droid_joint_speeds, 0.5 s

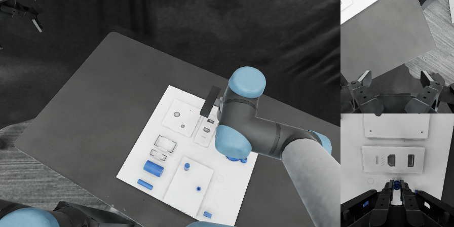R joints -171 -70 117 -136 -90 -81, 487 -37 44, 0 0 -100, 100 0 0, 12. L joints -167 -104 100 -86 -90 133, 351 469 363, -1 0 -100, -87 50 1, 85. Camera 154 -10 766, 39 19 -90, 44 -90 0

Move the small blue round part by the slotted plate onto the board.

[0.00, 0.00, 0.00, 0.00, 0.00, 0.00, 0.70, 0.00, 0.00, 0.00, 0.00, 0.00, 0.00, 0.01]
